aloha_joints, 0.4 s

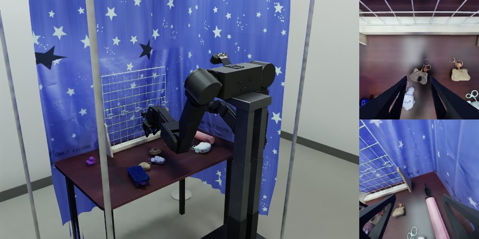R joints 0 -2 -7 -114 -14 -5 44, 445 -235 227, 94 -1 -35, -12 -95 -30, 99. L joints 28 5 -11 75 -2 13 -86, 525 113 118, 31 0 -95, 1 -100 0, 49. Camera -984 1163 881, 72 -61 -34, -65 -76 0
[0.490, 0.087, -0.199, 1.306, -0.036, 0.230, -1.500, 0.49, 0.004, -0.041, -0.128, -1.986, -0.241, -0.095, 0.770, 0.99]

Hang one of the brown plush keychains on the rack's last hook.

[0.609, 0.122, -0.202, 1.029, -0.016, 0.242, -1.539, 0.50, 0.010, -0.040, -0.129, -1.985, -0.244, -0.093, 0.763, 0.99]
